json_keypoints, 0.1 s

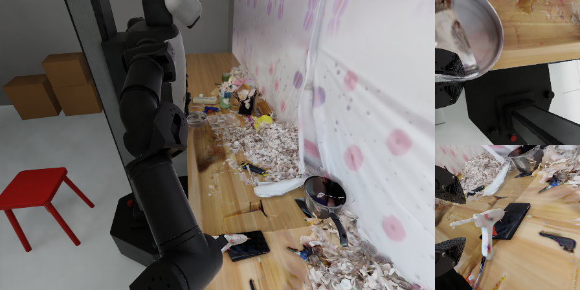R 152 -599 139, 45 62 -64, -71 -19 -68, 53. L 63 275 47, -8 -40 -91, -98 18 1, 5. Camera 115 -909 742, 10 79 -61, 99 -13 0
{"right": {"points": [98.5, -673.4, 216.5, 178.2, -592.2, 163.8, 126.6, -606.1, 114.5]}, "left": {"points": [72.2, 323.6, 156.8, 50.1, 277.6, 47.5, 75.1, 273.1, 47.3]}}

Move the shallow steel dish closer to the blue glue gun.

{"right": {"points": [98.7, -673.5, 216.6, 178.7, -592.2, 164.2, 126.5, -606.3, 114.3]}, "left": {"points": [72.8, 324.2, 157.1, 53.8, 278.0, 47.6, 73.5, 274.5, 47.4]}}
